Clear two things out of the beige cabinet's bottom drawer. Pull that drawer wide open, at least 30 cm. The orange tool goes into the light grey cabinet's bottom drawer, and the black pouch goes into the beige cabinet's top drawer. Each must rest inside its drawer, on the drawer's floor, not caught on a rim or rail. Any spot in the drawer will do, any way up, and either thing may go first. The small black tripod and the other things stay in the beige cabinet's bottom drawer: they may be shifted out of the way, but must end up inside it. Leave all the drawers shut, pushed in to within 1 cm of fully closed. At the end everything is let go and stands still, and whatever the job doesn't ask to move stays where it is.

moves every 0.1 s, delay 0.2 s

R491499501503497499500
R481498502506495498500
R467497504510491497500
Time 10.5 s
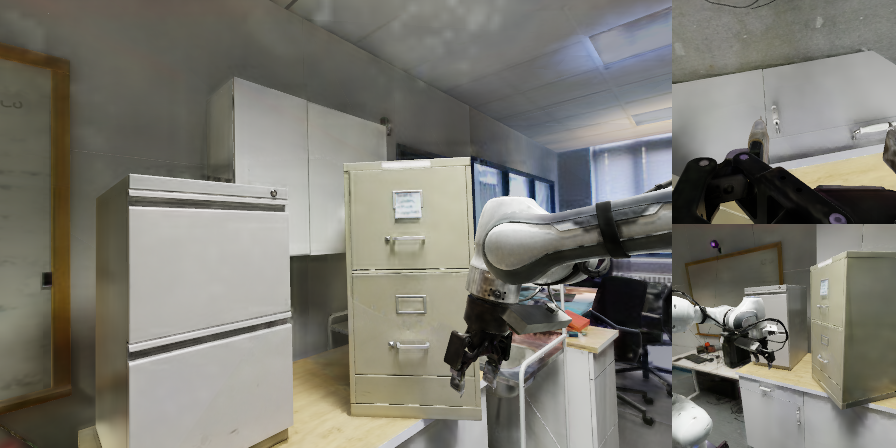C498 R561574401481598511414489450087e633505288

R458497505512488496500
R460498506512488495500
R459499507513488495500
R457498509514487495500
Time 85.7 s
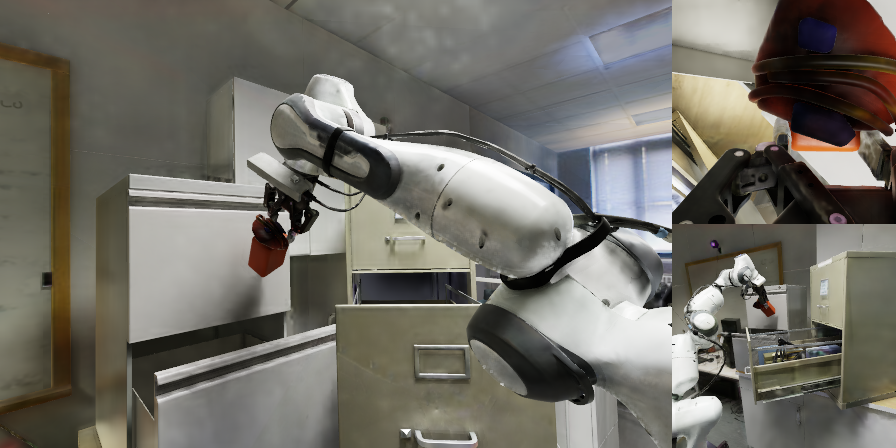C498 R469499441463578550425443534057e563517339

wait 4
R498508499499501499490
R497517498498503499490
R494531498497505497490
R492544497496508496490
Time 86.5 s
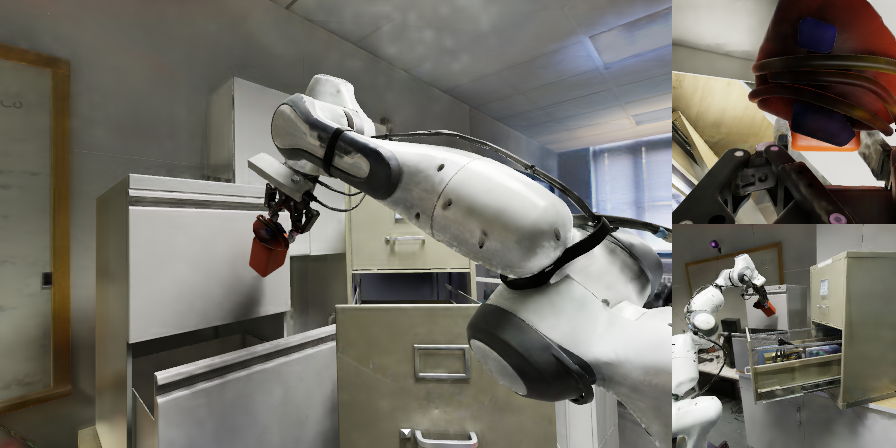C498 R469500441463579549425444535057e562518338

R493542498496508496490
R493544499497509496490
R494544500497509496490
R496537502498509497490
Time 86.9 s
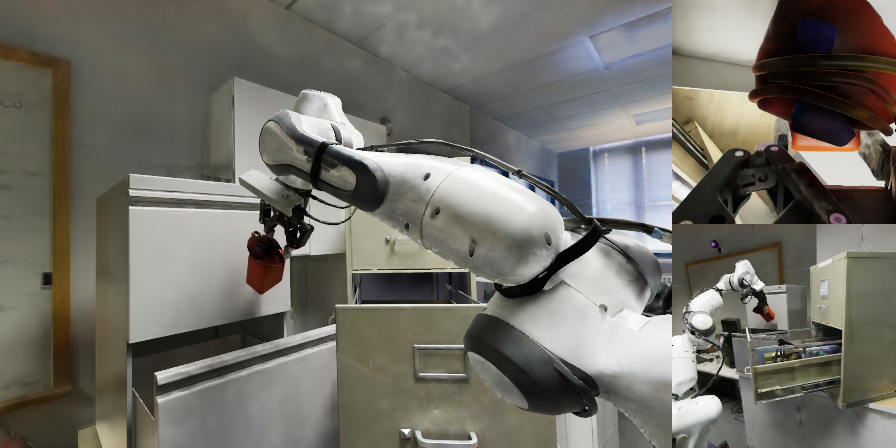C498 R467510439468583547424448540057e560519336

R496539502498509496490
R495541502498510496490
R496536502499509496490
R496540500498509496490
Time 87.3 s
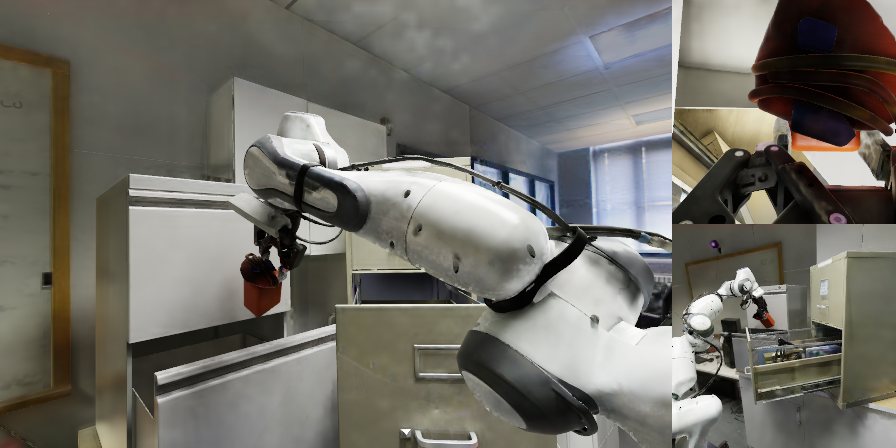C498 R465524439475586544426454548057e556522333

R496542499498509495490
R497537498498508496490
R497540497497509495490
R496543496497509495490
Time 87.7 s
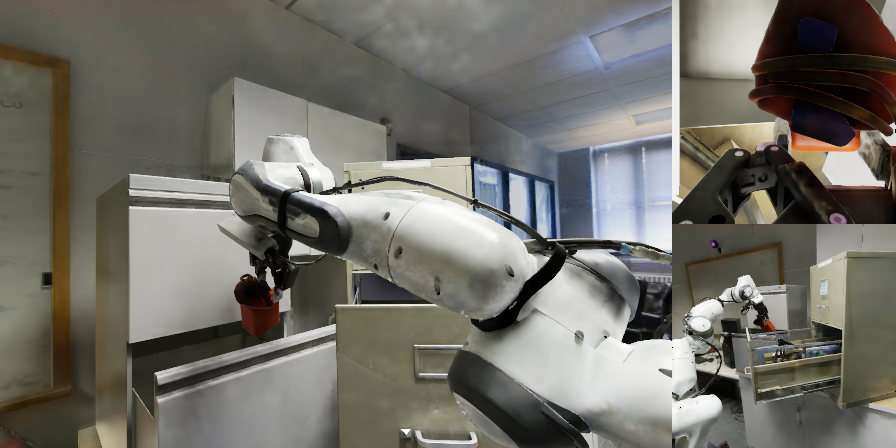C498 R463534439481588543427458554057e553525333

R498537496497508495490
R498540497496508495490
R499543498496509494490
R500536499496508495490
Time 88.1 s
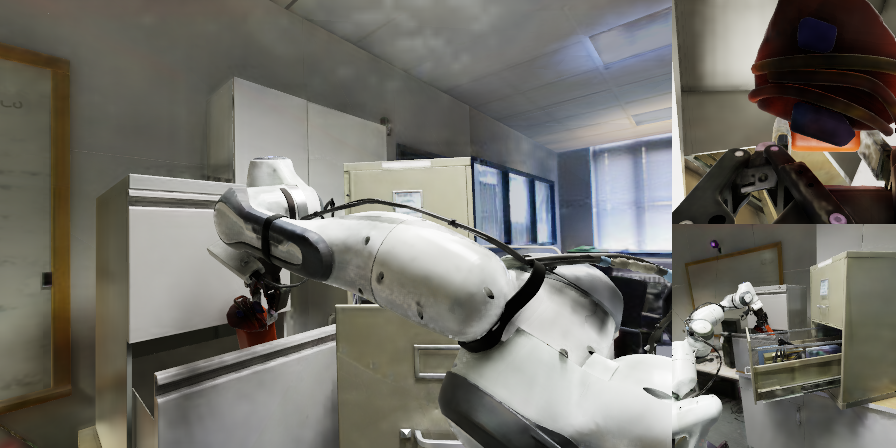C498 R461546438487590541429463560057e550529333

R498537499497509495490
R497534499497508495490
R496532497497508495490
R497522498498506496490
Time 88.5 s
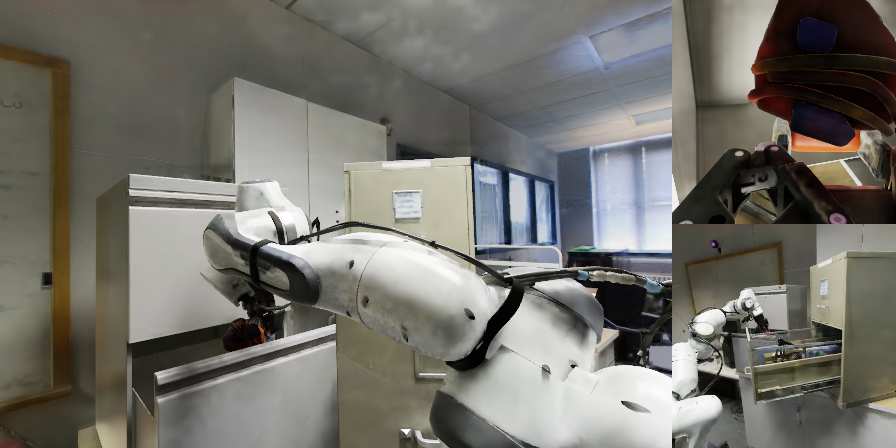C498 R460558437494593537432469566057e547533334

R498518498499505497490
R498515498499505497490
R498513497498505498490
R498512497498504498490
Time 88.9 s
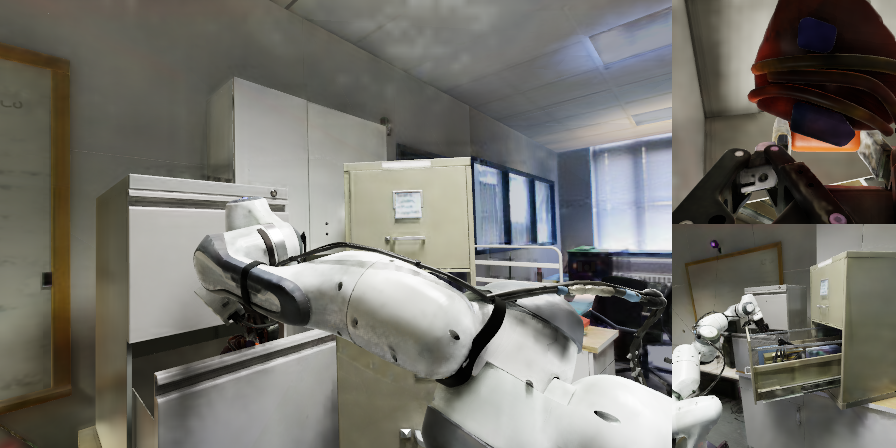C498 R459567437499594535434473571057e545537338

R498511498499504498490
R499509498499503498490
R499508497499503498490
R499508497499503498490
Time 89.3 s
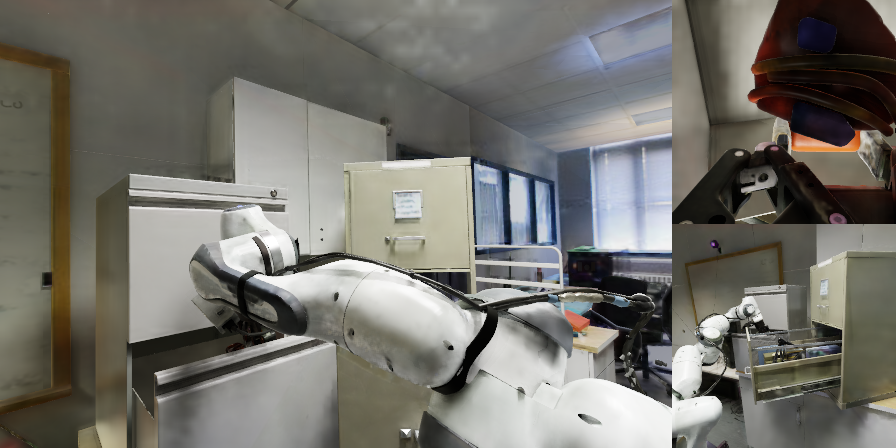C498 R458571437501594533436475573057e545539340

R500507497499503499490
R500504498500503499490
R501502498
R501500498
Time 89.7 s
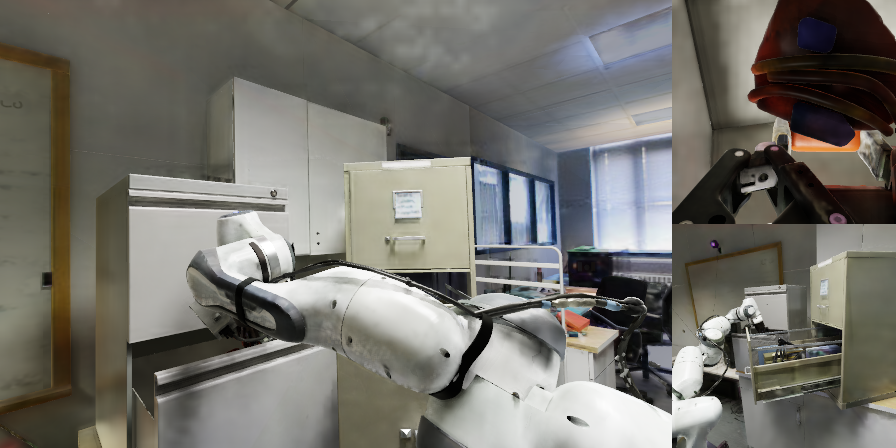C498 R458574437503595532436477574057e544541342

R501499498
R501498498
R501498498
R501498498
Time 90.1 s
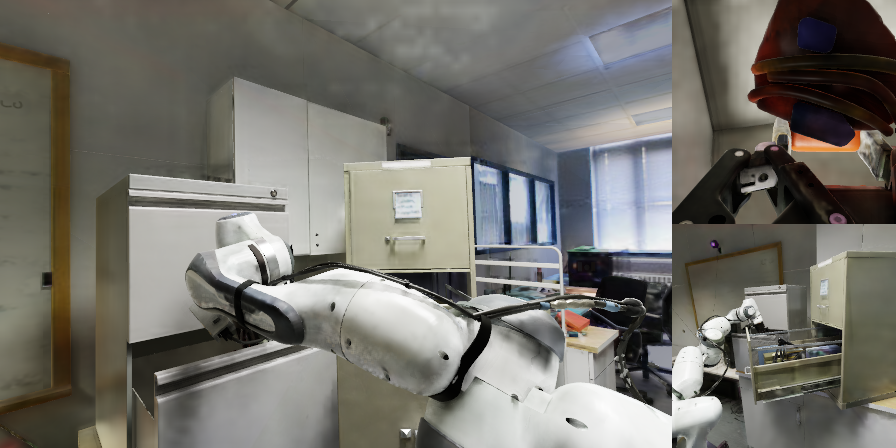C498 R457574437503595532437477574057e544542342

R502499499
R502499500
R502500501
R502500501
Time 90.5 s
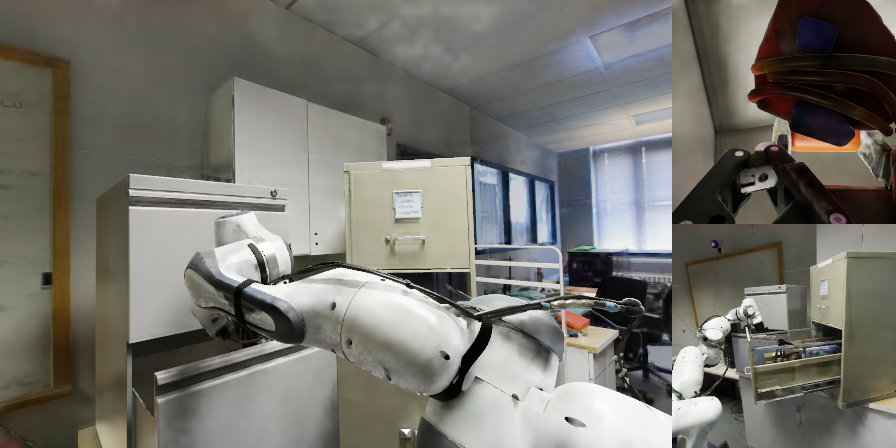C498 R457574436503595532438477575057e544542342

hold
hold
hold
hold
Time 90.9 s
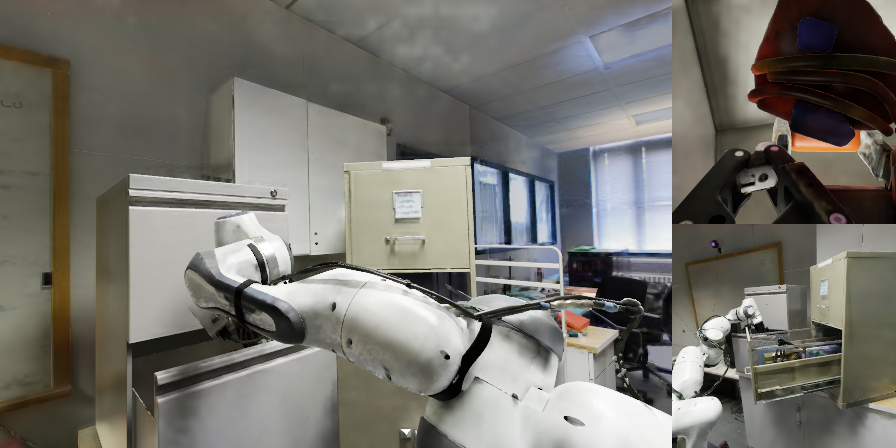C498 R458574436504595532438477575057e544542342

hold
R498506499498498501490
R496512499496496501490
R493523498493492502490
R491533499490488503490
R488539500488485504490
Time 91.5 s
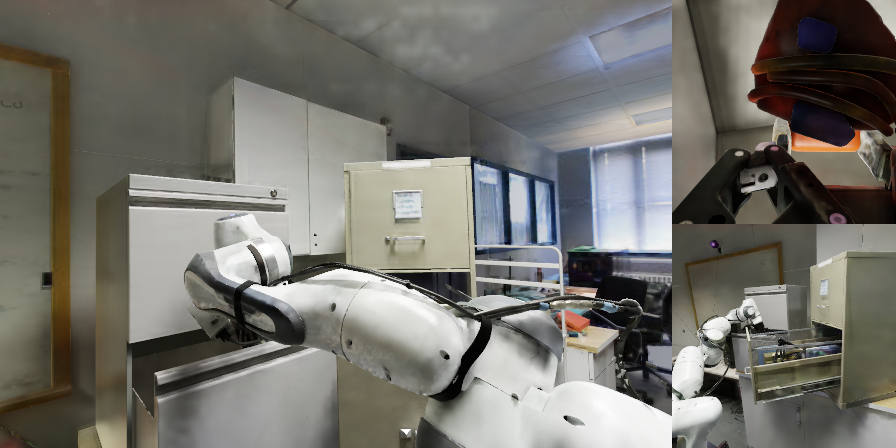C498 R457576436504595531437478575057e544542343

R486543502488484505490
R484544503488484506490
R483544503488484507490
R485537502491487506490
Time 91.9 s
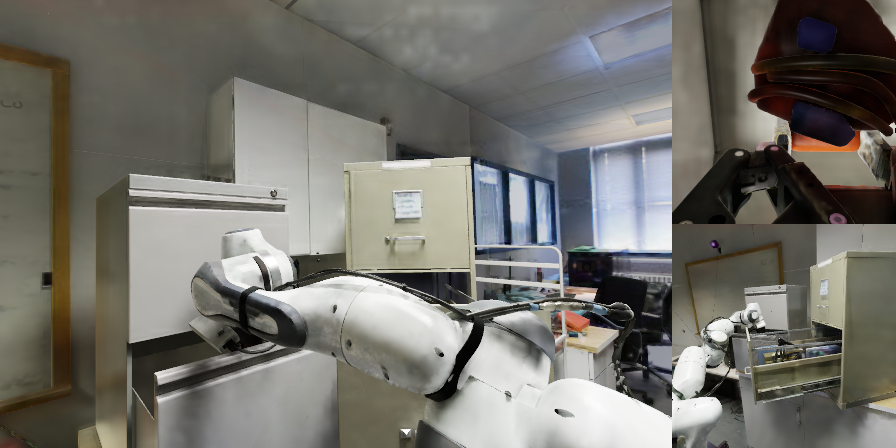C498 R455586435500598520429486569057e544544345

R487529502495490505490
R489521501498493504490
R490517499499495504490
R491517498499496504490
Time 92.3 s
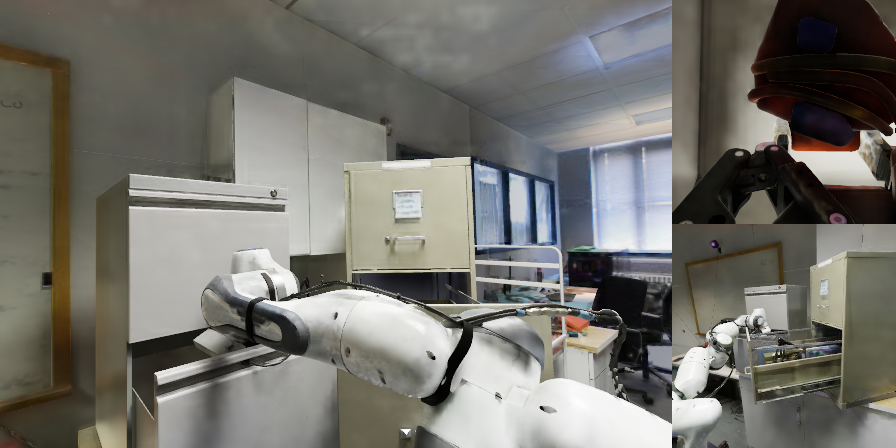C498 R453597436496599512423489563057e544547349

R493518498499497504490
R495518498498498503490
R496517497498498503490
R496517496498498503531
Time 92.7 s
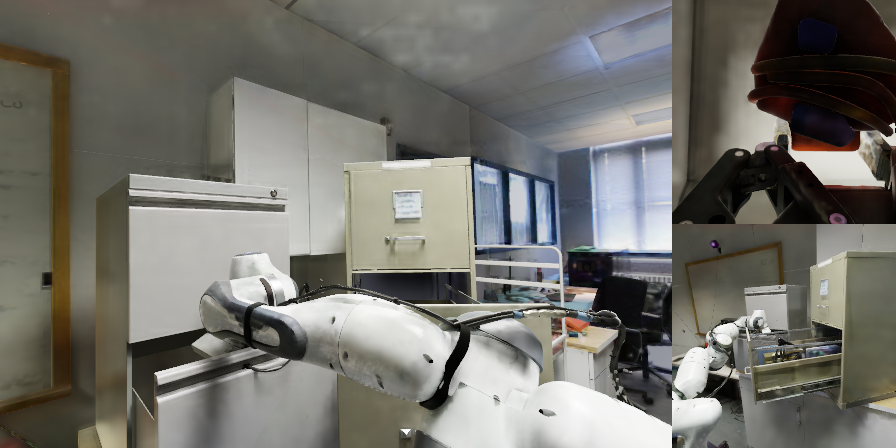C498 R452598436495599513422488562057e544548348

R496517496498498503531
R496517496498498503531
R498517495497498502522
R502516495497499501513
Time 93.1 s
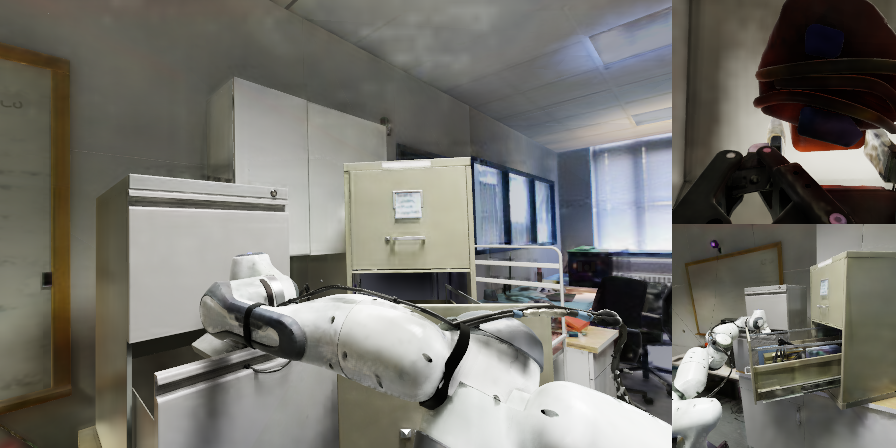C498 R451598437493599514422487561070e544548347

R506513499497501500505
R508511502497501499500
R509508503497501499500
R507506502
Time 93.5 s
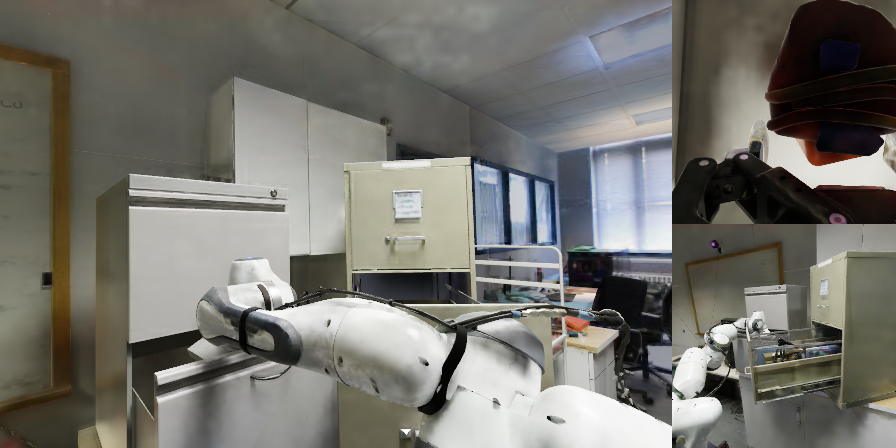C498 R449601435491599513421485560088e543547345

R505503500
R502501499
R500499498
R499498498
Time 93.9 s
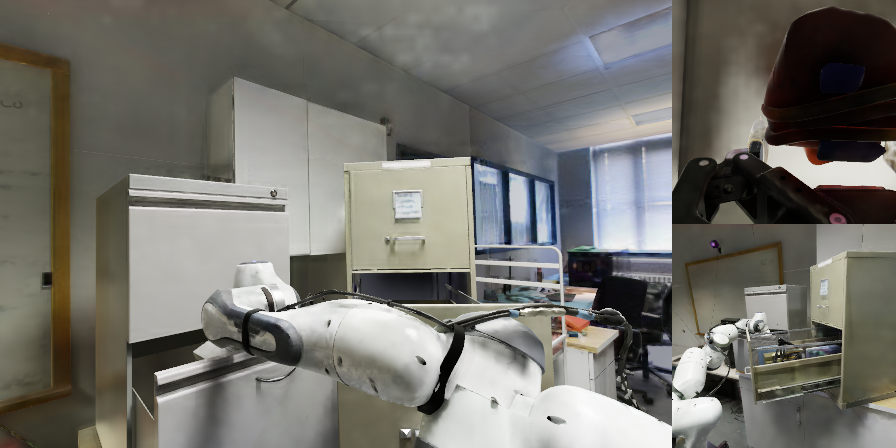C498 R451603436492599511421487560088e543547345

R501495500
R502493502
R505487507501501499500
R508481511
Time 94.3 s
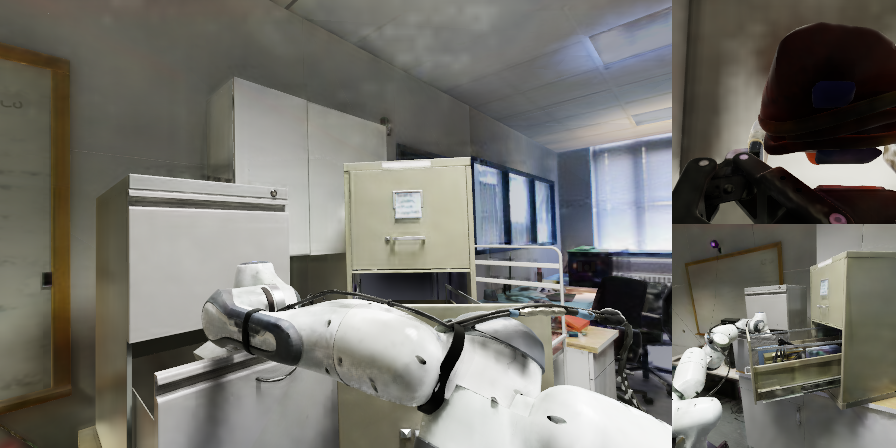C498 R451603436492599510421487561088e543547345

R512469512505506498500
R514458511509510497500
R516449509513515496500
R516445505515518494500
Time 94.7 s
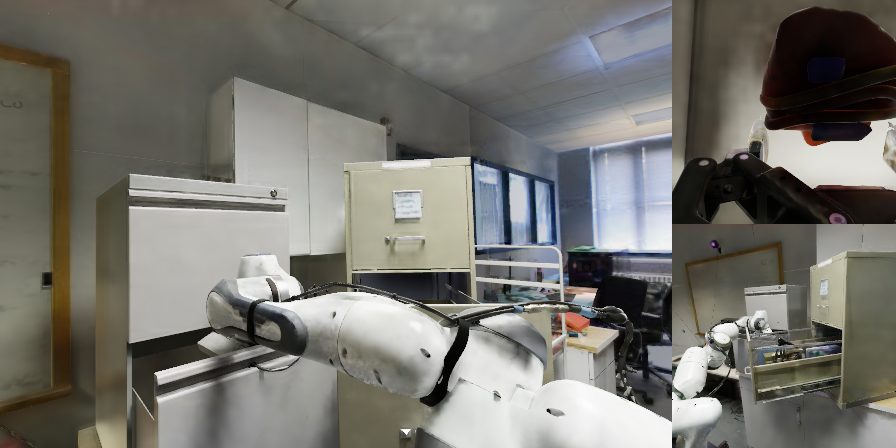C498 R453597437492599511422487561088e544546346

R516444503516519494500
R517445504517520494500
R513462505513515495500
R509479506509510496500
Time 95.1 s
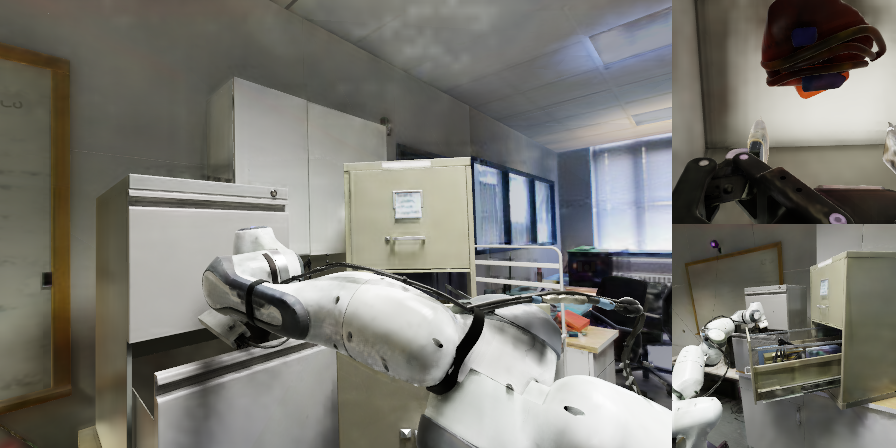C498 R457581438497597523431482570088e545541343

R505492507506507497500
R504497508505505498500
R503498508505505498500
R503498508505504498500
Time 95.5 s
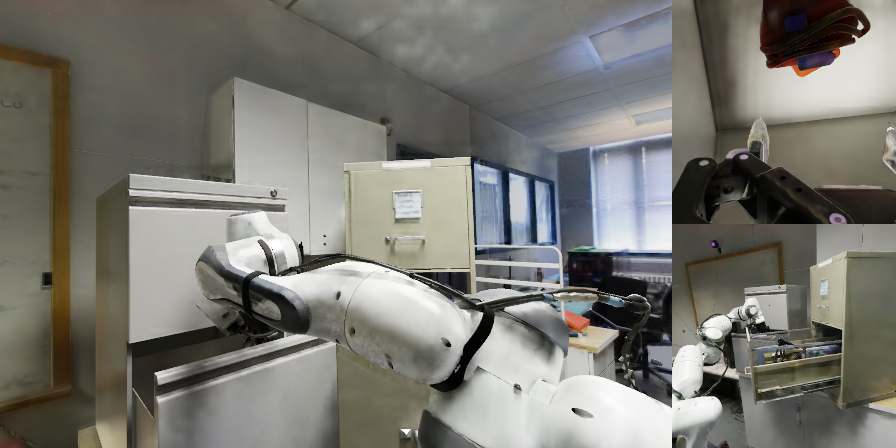C498 R460574437501596528436479574088e545540342

R501499506504503498500
R499500505503502499500
R498500503
R499501503
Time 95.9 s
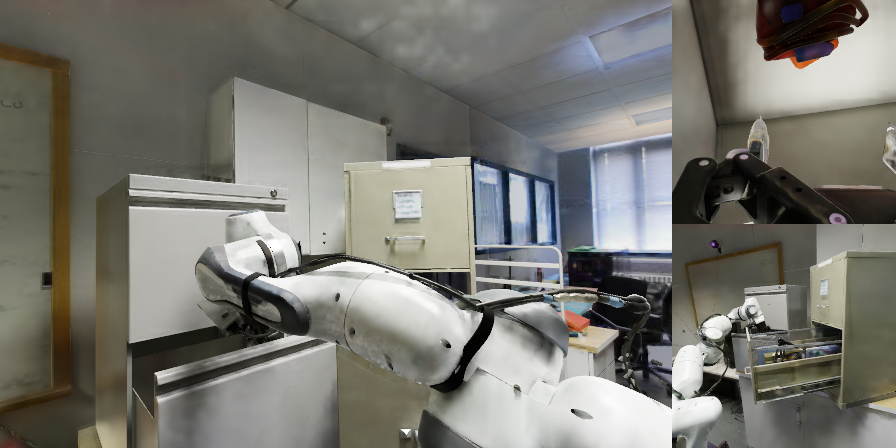C498 R460573438503595531438478575088e545540342

R500500502
hold
hold
hold
